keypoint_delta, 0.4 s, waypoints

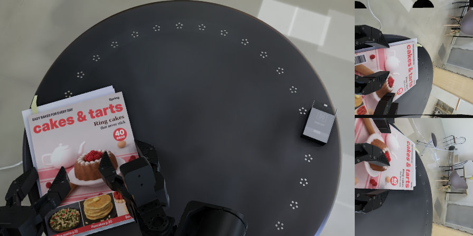R -115 913 228, -39 57 72, 91 11 41, 62. L -266 910 182, 18 59 79, 97 -25 -3, 62. Camera 941, 0 95 32, 100 0 0

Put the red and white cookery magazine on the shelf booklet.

R490500497496499494485500496 L498499495492501502501499499
